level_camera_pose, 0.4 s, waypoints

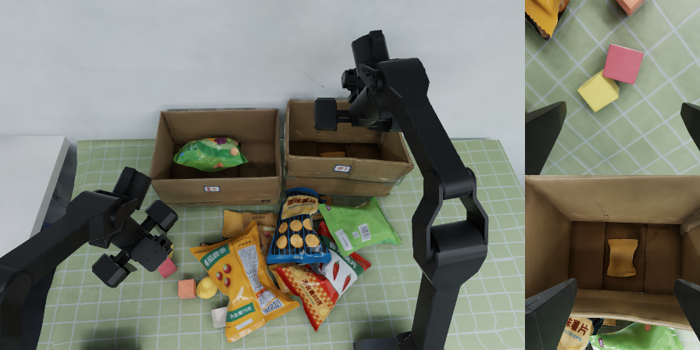R 193 632 484, -4 93 36, 100 4 0, 76. L -251 778 252, 7 100 5, -61 8 -78, 86. Camera 878, 0 87 50, 100 0 0
R548658371496593536600504500076 L437694313507600505439508422086

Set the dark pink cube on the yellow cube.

R548658371496593536600504500077 L442705310501600500423500437086
